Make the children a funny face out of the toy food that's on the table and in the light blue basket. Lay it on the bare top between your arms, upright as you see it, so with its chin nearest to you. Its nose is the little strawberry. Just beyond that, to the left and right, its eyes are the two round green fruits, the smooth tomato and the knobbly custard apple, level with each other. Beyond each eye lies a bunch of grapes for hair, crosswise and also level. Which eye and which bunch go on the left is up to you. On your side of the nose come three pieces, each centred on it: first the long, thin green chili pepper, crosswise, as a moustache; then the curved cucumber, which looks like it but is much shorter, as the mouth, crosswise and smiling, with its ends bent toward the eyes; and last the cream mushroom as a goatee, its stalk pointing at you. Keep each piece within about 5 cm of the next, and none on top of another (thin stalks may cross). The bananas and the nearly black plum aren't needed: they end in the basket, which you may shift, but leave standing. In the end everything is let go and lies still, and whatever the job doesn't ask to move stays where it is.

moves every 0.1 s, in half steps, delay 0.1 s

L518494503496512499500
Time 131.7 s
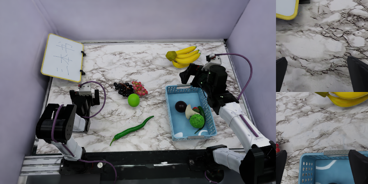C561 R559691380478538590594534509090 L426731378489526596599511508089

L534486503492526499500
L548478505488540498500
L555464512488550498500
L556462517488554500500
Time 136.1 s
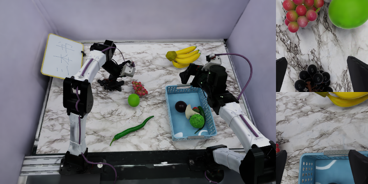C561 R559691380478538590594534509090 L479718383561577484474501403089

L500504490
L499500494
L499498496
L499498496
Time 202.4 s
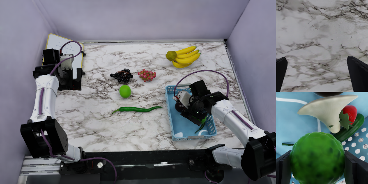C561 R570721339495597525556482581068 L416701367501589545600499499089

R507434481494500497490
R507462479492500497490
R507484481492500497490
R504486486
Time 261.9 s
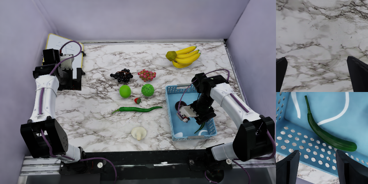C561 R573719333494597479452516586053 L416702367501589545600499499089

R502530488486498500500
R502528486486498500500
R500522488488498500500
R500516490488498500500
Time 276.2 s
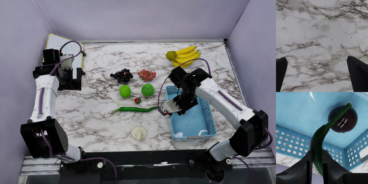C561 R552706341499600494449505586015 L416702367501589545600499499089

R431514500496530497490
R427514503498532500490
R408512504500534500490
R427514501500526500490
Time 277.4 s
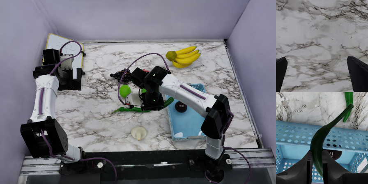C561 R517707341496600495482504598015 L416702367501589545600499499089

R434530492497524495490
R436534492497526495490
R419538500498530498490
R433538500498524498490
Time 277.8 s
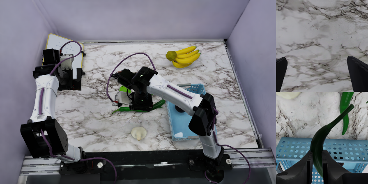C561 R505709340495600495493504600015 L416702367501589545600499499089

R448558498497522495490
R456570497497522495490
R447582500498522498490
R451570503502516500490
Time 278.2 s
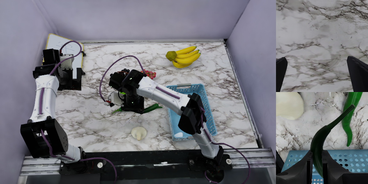C561 R498715339497600494504507600014 L416702367501589545600499499089

R457578505504510503490
R466576509505506505490
R476580510503504505490
R483576507
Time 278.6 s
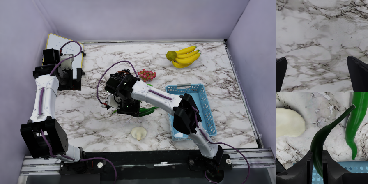C561 R494725339497600493509507599014 L416702367501589545600499499089

R485570508
R485566508
R489566506
R491562505
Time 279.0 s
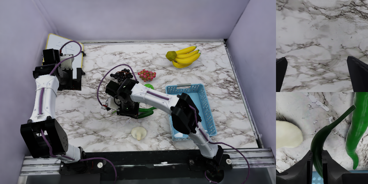C561 R493730339496600494509506599014 L416702367501589545600499499089

R493554505
R495552503
R495550503
R498554502
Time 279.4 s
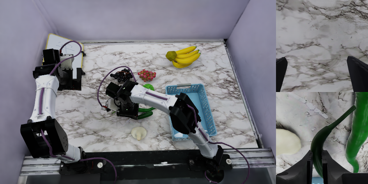C561 R492733340496600495509506599014 L416702367501589545600499499089

R498554502
R498548502
R498542502
R498538502
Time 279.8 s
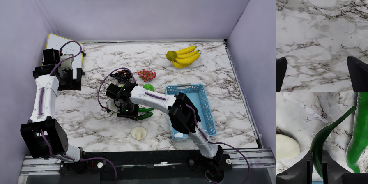C561 R492735340495600495509506599014 L416702367501589545600499499089

R500536500
R500536500
R500536500
R500530500
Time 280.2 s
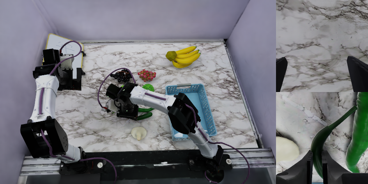C561 R492737340495600495509506599014 L416702367501589545600499499089

R500520500
R498506502
hold
R498496502
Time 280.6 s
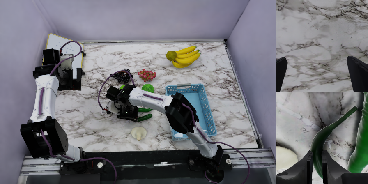C561 R492741340497600494509506599014 L416702367501589545600499499089

R500496500
R500496500
R500496500
R500496500
R500496500
R500496500
R500496500
R502496500
R502496500502500500531
R502496502502500500531
R502496502502500500528
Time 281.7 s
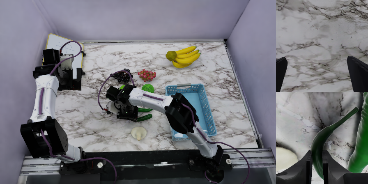C561 R492741339496600494509506599028 L416702367501589545600499499089

R502496502
R502496502
R500496500
R500496502
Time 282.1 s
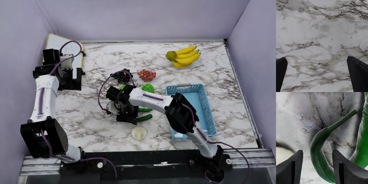C561 R492741339497600494509506599043 L416702367501589545600499499089

R498494502
R498494502
R498494502
R498494502
R498494502
R498494502
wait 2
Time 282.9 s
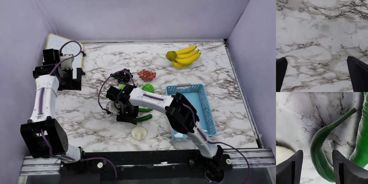C561 R492740339496600494509506599043 L416702367501589545600499499089

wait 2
R500482502
R500464502
R503430507500502500500
R504398513500504502500
R519390523497520504500
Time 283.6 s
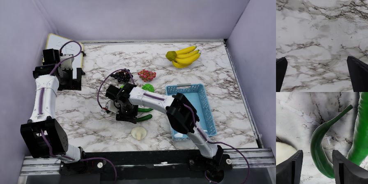C561 R491736340495600495509505599043 L416702367501589545600499499089

R540396528495536505500
R563418536491548505500
R576436548489556504500
R573456554489556508500
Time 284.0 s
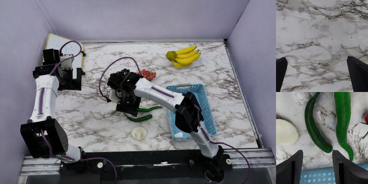C561 R496720347490599499526504596043 L416702367501589545600499499089

R569470549488556510500
R568482545488554510500
R568488545488554512500
R561490552492552515500
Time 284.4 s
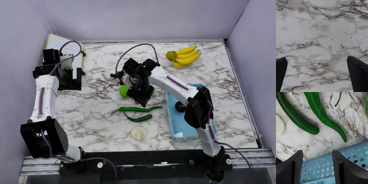C561 R508715355486599500552507585043 L416702367501589545600499499089

R558490557495554517500
R553490561497552518500
R553488561499552518500
R553488563501552518500
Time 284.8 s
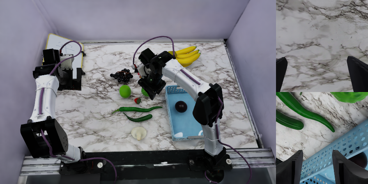C561 R517713363482598504570510571043 L416702367501589545600499499089

R553490563501554518500
R555490565503554519500
R554488567505554519500
R554488567505552517500
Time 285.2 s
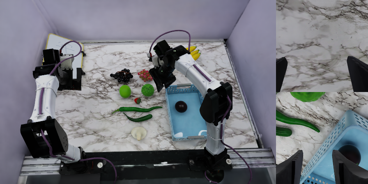C561 R527710372478597512586513550043 L416702367501589545600499499089

R554488567505552517500
R554488569508552515500
R556486571510554516500
R557484574512554516500
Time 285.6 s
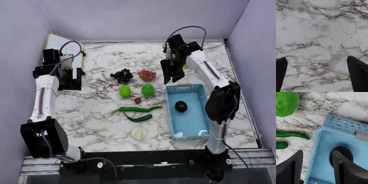C561 R537708381478595520595516526043 L416702367501589545600499499089

R561482576514554514500
R565482579514554512500
R566480581515556510500
R568478583517556507500
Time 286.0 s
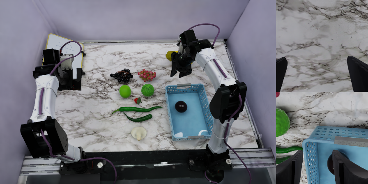C561 R547706389479593530598521502043 L416702367501589545600499499089

R569476590519556505500
R571478592519556505500
R573484592517558505500
R577492593516558502500
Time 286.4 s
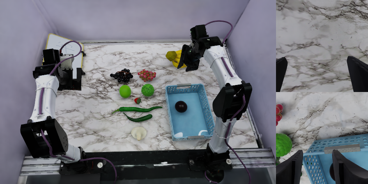C561 R556701398486590541594525478043 L416702367501589545600499499089

R578502595514558500500
R579508593512558500500
R579510591512558498500
R562510570510544500500
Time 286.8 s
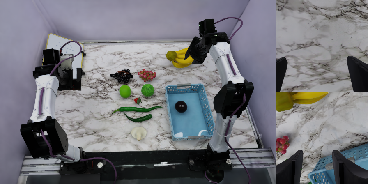C561 R567698410499586550584528454043 L416702367501589545600499499089

R559512564509540497500
R554512557507536497500
R554510559507534497500
R551520548503532496500
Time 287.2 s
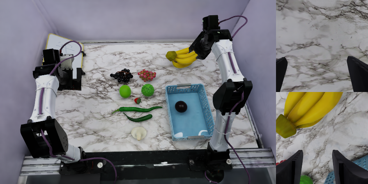C561 R572695416506583555577531444043 L416702367501589545600499499089

R545532535499526496500
R538540530497522495500
R532542527497518495500
R532540531499516496500
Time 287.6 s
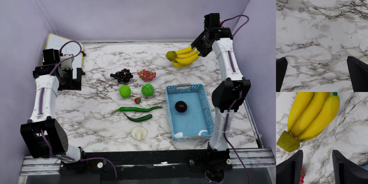C561 R576696420513582555570532436043 L416702367501589545600499499089

R532538531499516496500
R531536533501516496500
R531534533501516496500
R530532529501512496500
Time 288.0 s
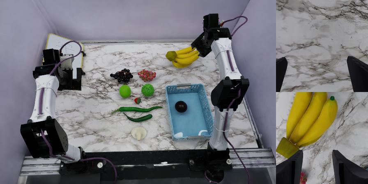C561 R577698421515583554567532433043 L416702367501589545600499499089

R526528528501510496500
R525524524501508496500
R523524524501506496500
R523526522501506496500
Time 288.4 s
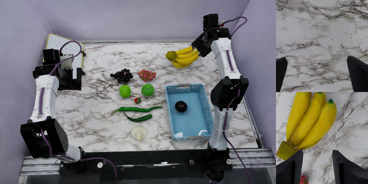C561 R578698422517582554566532432043 L416702367501589545600499499089

R523526522501506496500
R521524519
R514516516
R504502511
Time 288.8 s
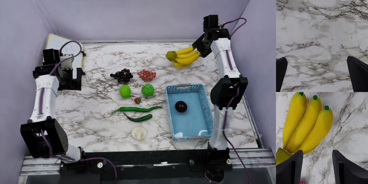C561 R581703424519583552564529429043 L416702367501589545600499499089

R499490506
R495488503
R496492499
R496494497
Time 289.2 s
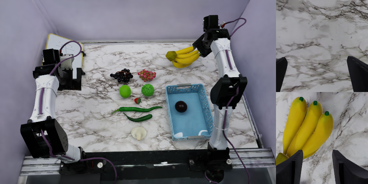C561 R581702425520582554564531430043 L416702367501589545600499499089

R499494496
R501496496
R501496496
R499496496
R498496498
R498496498
R501496496
R498496498
R500496498
R486496498497486495536
R474498498495474491536
R468500499494460487526
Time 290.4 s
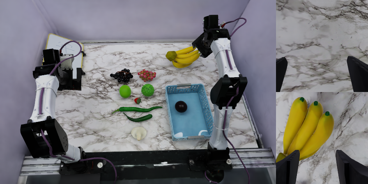C561 R581701425520581555565531431065 L416702367501589545600499499089

R460514498491450482500
R452526497487442480500
R450532498487438480500
R449534500489436478500
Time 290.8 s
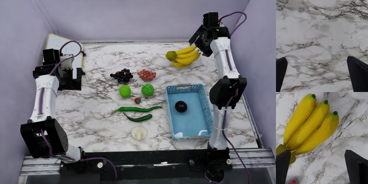C561 R577697426516579559581524446079 L416702367501589545600499499089

R451540501489434478500
R453540503491434476500
R450540507495434477500
R450540507497434479500
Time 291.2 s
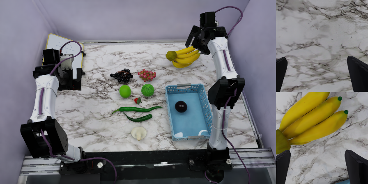C561 R573698425509579560594514468079 L416702367501589545600499499089

R448536506499434480500
R448522508505434481500
R448510510511434481500
R448504508515434484500
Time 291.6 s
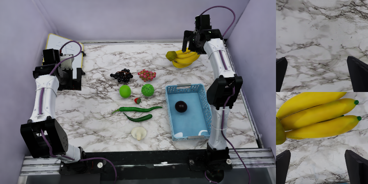C561 R569703426502580559599505491079 L416702367501589545600499499089

R446492508518432487500
R448480510522432487500
R446478512524432490500
R444482512524432490500
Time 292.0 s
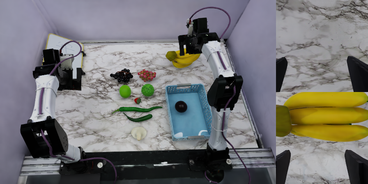C561 R565705426492578561598497517079 L416702367501589545600499499089

R442488509524432491500
R440492507524432491500
R440492507525432494500
R438488507527430496500
